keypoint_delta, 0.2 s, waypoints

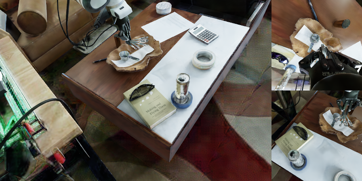R -107 608 816, 16 99 0, 20 -3 98, 20. Camera 721, -9 78 61, 99 11 0

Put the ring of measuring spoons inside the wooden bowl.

R520551510508499506500501476
